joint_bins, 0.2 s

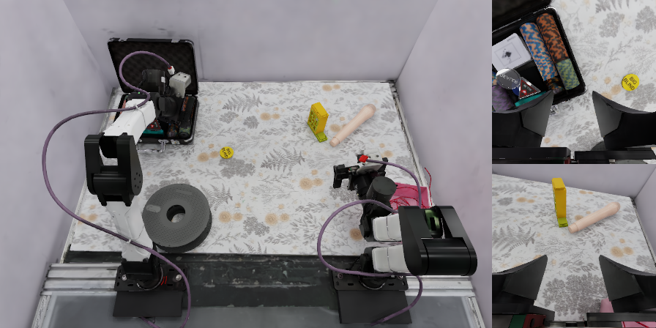R joints 0 77 2 66 -7 -6, 320 -290 95, 98 11 -15, 13 -99 9, 91. L joints -2 114 90 -28 14 17, 495 258 113, 58 -26 -77, -41 -91 0, 70. Camera -181 22 943, 51 1 -86, 0 -100 -2

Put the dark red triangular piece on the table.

128 128 128 128 128 128 254 139 152 169 98 116 125 197
